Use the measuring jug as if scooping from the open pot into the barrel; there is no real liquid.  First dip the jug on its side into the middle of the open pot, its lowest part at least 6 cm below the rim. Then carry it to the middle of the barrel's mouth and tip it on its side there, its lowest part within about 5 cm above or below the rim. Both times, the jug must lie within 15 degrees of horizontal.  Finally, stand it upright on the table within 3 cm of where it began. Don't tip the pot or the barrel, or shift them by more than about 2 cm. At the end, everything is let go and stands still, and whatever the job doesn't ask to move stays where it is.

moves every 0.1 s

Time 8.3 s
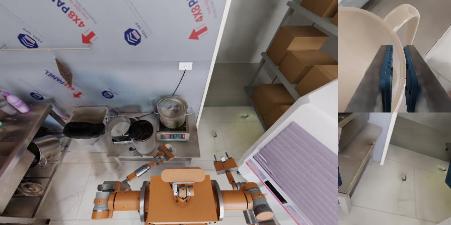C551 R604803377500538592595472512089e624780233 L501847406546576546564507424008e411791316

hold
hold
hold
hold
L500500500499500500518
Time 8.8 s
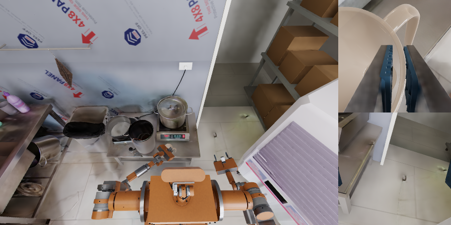C551 R604803377500538592595472512089e624780233 L501847406546576546564507424010e412791316

L501500500499500500518
L500499501500500500512
hold
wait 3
L499495497
L496490494501499500500
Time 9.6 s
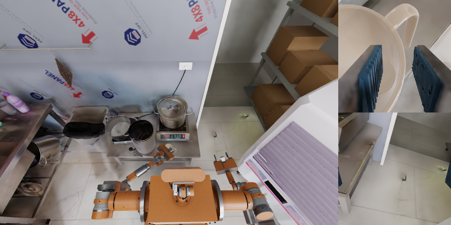C551 R604803377500538592595472512089e624780233 L501846405546576546564507424025e411791316

L496489494501498499500
L496490493500498499500
L496489493500498500500e502504487
L496489493501498500500e503505487
L497492494
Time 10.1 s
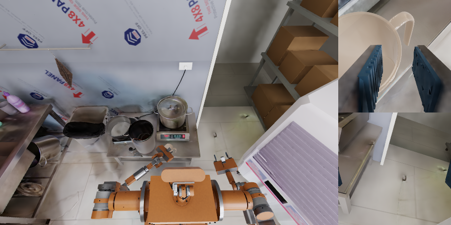C551 R604803377500538592595472512089e624780233 L499840402544575548567508426025e412793309

L501492494502493497500
L505491493504487496500
L506495490502490497500
L508497492503490496500
L509498494504487496500
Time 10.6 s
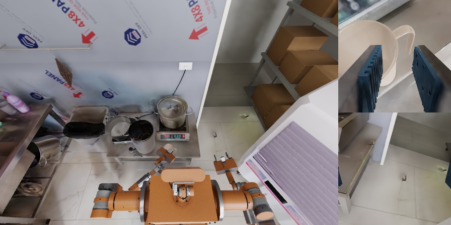C551 R604803377500538592595472512089e624780233 L500836400537569562581508442025e421796295

L509500493503489497500
L508501494503491497500
L508501495503491497500
L507501495502491498500
L506502495501493498500
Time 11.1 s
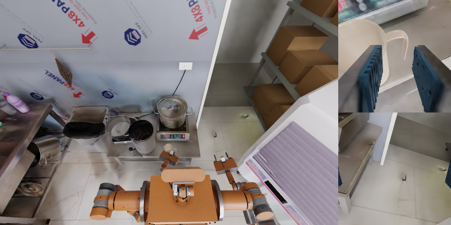C551 R604803377500538592595472512089e624780233 L504835397529563572590507458025e436796281

L507501496502494499500
L505501498503493499500
L505501497502494498500
L505501497501495499500
L505500498502495499500
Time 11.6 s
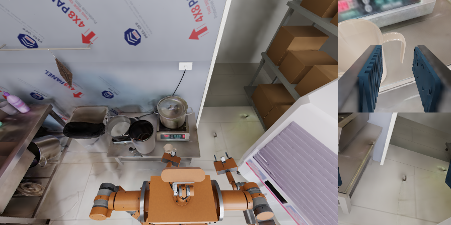C551 R604803377500538592595472512089e624780233 L507835397521559578595507469025e445793275

L505501498502495499500
L504502498502495499500
L504501498502495499500e505498500
L504501498501495499500e502499503
L505500499502495499500
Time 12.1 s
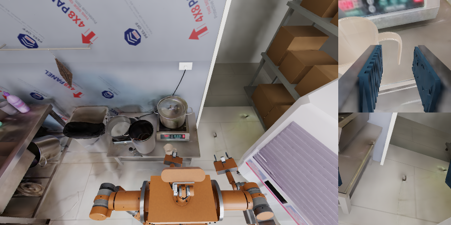C551 R604803377500538592595472512089e624780233 L509836396515555582597506478025e449792273

L504500499502495500500
L504501498502495499500
L504501498502496499500e498501507
L502501499e496502507
hold
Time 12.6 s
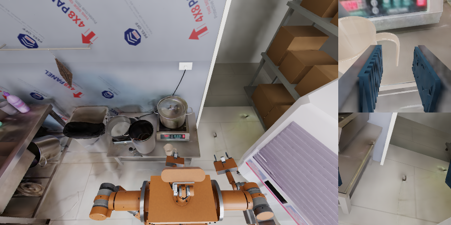C551 R604803377500538592595472512089e624780233 L511836395510553584599506485025e451791274

hold
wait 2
L500505503501499500500
L501511505503499500500
L501512506504500500500
L500512507504500500500
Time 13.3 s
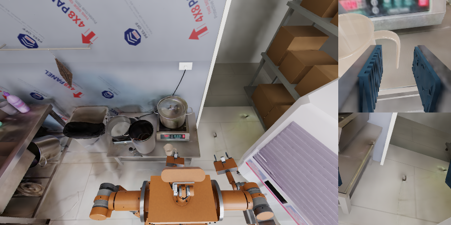C551 R604803377500538592595472512089e624780233 L511840397509549587599506487025e449792278

L500511505e490504515
L500510505502500500500e491503516
L501509508503500500500
L501511509502500500500
L501511509502500500500
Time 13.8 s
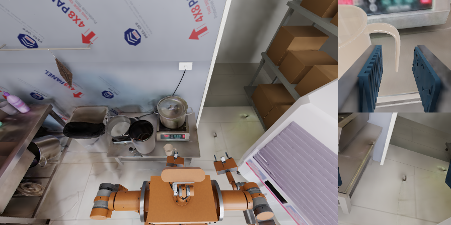C551 R604803377500538592595472512089e624780233 L512846401509545589599506487025e446793286

L500508507
L500506507501500500500
L500507508
L501507509501500500500
L501506508
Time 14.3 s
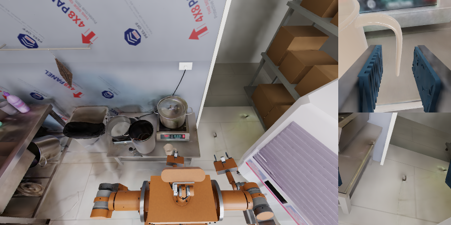C551 R604803377500538592595472512089e624780233 L512850405509544589599506487025e446792293

L500505507
L500504506501500500500
L501504505e499498513
L501503505
L501501506
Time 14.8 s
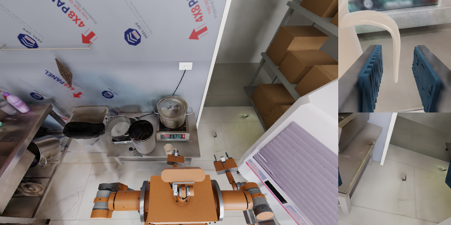C551 R604803377500538592595472512089e624780233 L512852408509543590599506487025e446791298

L500502505
L500502505
L500502504
L500502504
L500502504
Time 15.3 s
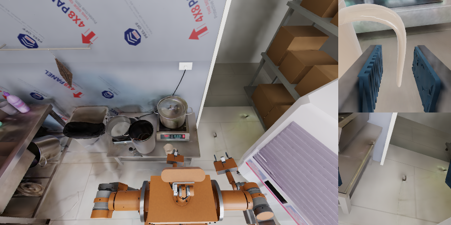C551 R604803377500538592595472512089e624780233 L512853410509543590599507487025e447790301

L500502504
L501502504
L501502504
L500501505
L500501505
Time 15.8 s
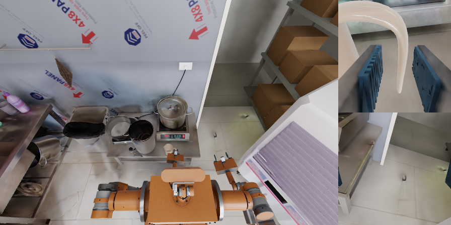C551 R604803377500538592595472512089e624780233 L512854412509543590599507487025e448789304

L500502504
L500501503
hold
Le499499505
Le499499505
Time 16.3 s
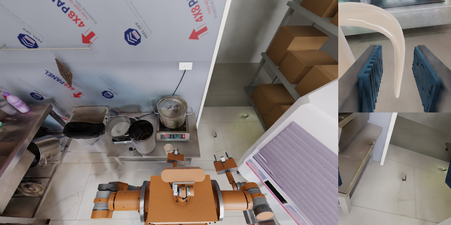C551 R604803377500538592595472512089e624780233 L513855413509543590599506487025e448789306

hold
hold
hold
hold
hold
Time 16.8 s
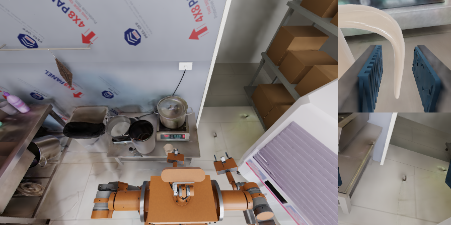C551 R604803377500538592595472512089e624780233 L513855413509543590599506487025e448789307

hold
L500500500501499500475
L500500500501499500475
L500501500500500500485
L500500500500500500494
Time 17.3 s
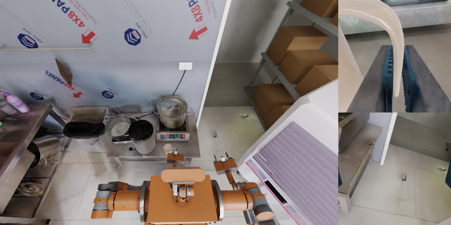C551 R604803377500538592595472512089e624780233 L512855413508543590599506488007e448789307

L500500500500500500494
L500500500500500500494
L500495500
L500490500
L500487500
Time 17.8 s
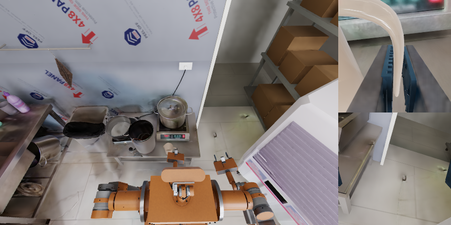C551 R604803377500538592595472512089e624780233 L513851413508542590599506488007e447789305

L500487499
L500491499
L500496499
hold
hold
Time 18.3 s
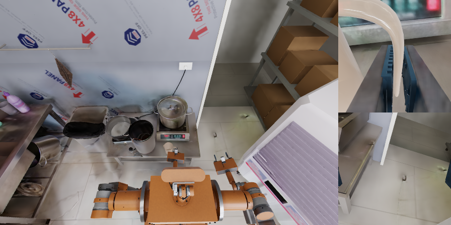C551 R604803377500538592595472512089e624780233 L513848413508542590599506488007e447790303

hold
hold
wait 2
L499496503e499500501
L496484510502498500494e498500503
L491467519504496500494e497499506
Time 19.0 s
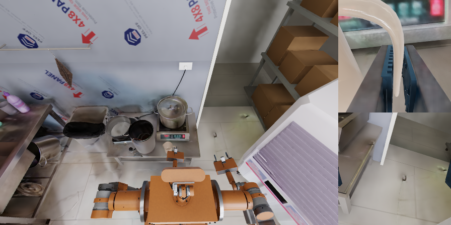C551 R604803377500538592595472512089e624780233 L511844416506541591599506490007e446790304

L488452525505496500494e495499508
L486441527505495500494e494499510
L484435526505495500494e494498512
L485431522504496499494e492498514
L485429517502498498494e491498515
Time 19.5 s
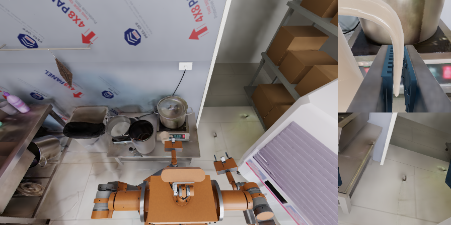C551 R604803377500538592595472512089e624780233 L503811428499534594600506499007e443789310

L488430511e491497515
L492432504500502498494e491497515
L497438497499506498494e491497515
L499442492498508498494e491497514
L502447488498510499494e492496514
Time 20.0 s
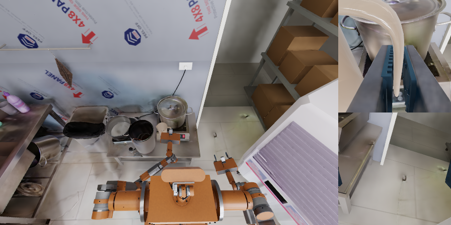C551 R604803377500538592595472512089e624780233 L500777428509537593599504489007e439788317

L505453485499511500494e492496512
L506461483500511500494e493497511
L506469484500510500494e494498508
L505478488500508501494e495498506
L503487493501505500494e497499503
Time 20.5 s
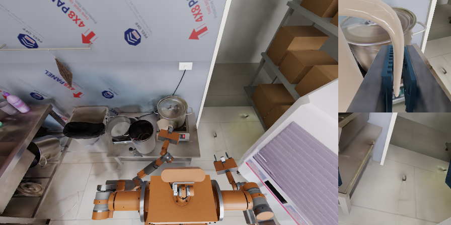C551 R604803377500538592595472512089e624780233 L503760420524538589596505472007e436786322

L501495497e498500500
L499500499
hold
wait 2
L496500505500499500494e500499503
L483500518500495500494e498497506
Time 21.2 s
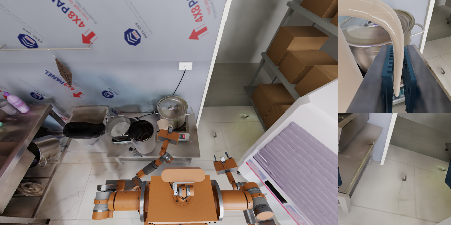C551 R604803377500538592595472512089e624780233 L501760421524537590596505472007e435786323

L465499534500490499494e495495511
L447497548501485497494e492493515
L431496556502482496494e489491518
L418495559502480496494e488489520
L408493557502478495494e488487522
